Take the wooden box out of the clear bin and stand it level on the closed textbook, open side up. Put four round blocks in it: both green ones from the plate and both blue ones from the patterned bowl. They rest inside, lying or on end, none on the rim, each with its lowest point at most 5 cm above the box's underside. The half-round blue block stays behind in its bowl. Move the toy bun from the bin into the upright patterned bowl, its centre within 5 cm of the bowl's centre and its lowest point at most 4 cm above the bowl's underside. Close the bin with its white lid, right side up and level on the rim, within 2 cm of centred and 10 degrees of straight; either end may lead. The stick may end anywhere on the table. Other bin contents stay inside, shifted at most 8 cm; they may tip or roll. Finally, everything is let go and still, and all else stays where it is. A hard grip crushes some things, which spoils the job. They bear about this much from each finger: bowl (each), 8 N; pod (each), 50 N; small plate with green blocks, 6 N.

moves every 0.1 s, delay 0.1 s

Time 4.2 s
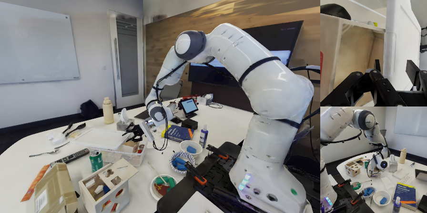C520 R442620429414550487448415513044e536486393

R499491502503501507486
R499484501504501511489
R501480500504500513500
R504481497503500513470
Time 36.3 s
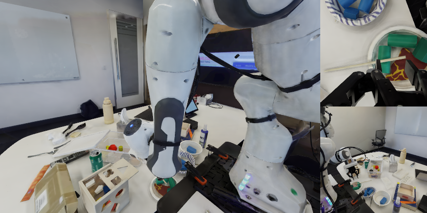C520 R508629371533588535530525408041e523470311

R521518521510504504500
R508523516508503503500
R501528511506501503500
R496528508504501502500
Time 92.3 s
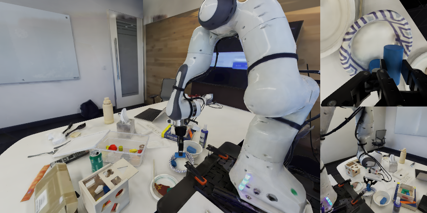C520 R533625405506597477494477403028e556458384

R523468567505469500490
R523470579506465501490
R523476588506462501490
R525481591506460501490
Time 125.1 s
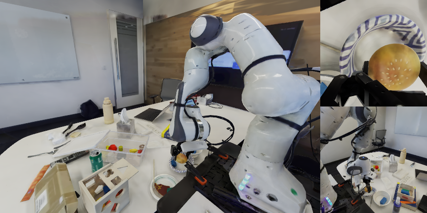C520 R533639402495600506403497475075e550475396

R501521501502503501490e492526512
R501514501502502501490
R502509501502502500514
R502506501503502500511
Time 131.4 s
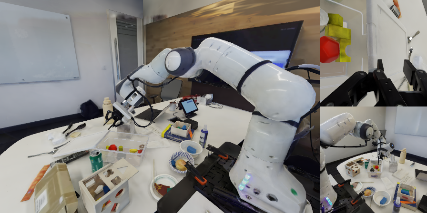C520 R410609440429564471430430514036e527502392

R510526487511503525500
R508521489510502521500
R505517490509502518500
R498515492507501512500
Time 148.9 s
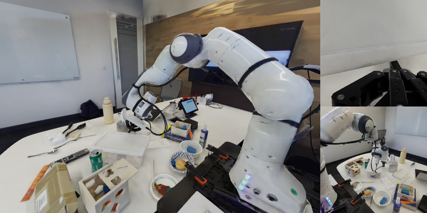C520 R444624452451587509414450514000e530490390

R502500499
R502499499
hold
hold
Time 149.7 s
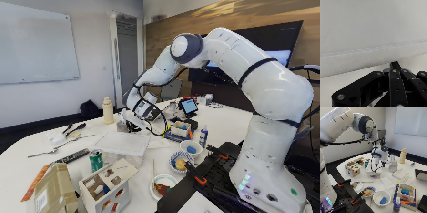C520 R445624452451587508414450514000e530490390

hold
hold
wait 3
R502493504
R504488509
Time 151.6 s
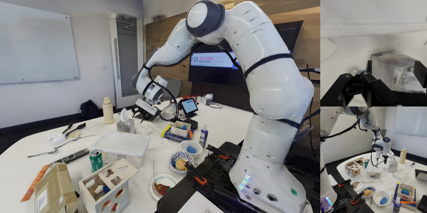C520 R460599453451587510415450514074e542467384

R499501498498500500514
R498501499498500500505
R497500500
R497499501
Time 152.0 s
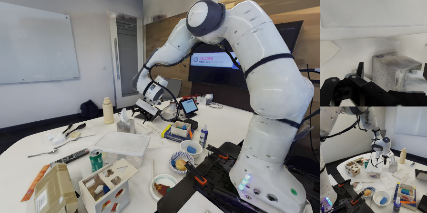C520 R460599452451587508414450514088e542466383

R497499502
R497499502
R497500502
R497500502
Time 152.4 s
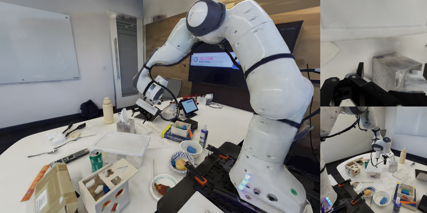C520 R460599452451587508414450515088e542466383

R498501502
R499501502
R500502501
R500502501
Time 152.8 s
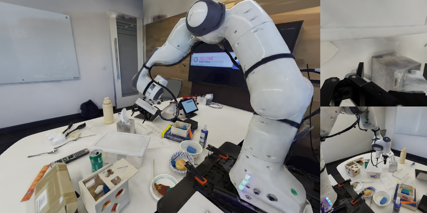C520 R460599452451587508414450515088e542466383

R500502501
R500502501
R500502501
R500502501
R499502501
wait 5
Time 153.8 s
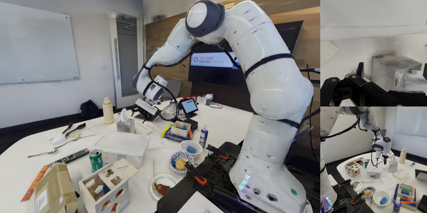C520 R459599453451587508414450515088e542466383

hold
hold
hold
hold
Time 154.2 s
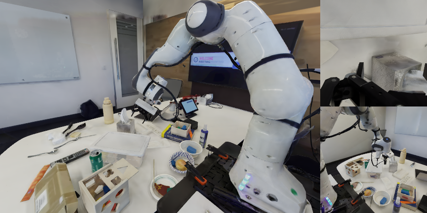C520 R459599453451587508414450515088e542466383

hold
hold
hold
hold
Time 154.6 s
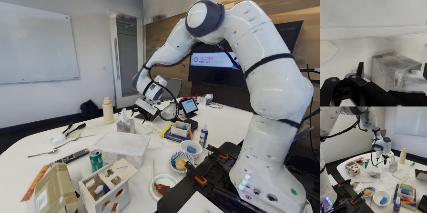C520 R459599453451587508414450515088e542466383

hold
hold
hold
hold
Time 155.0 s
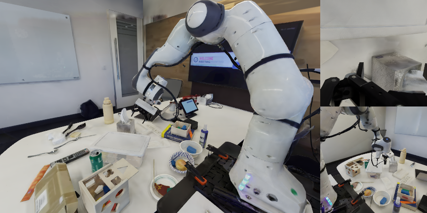C520 R459599453451587508414450515088e542466383

done
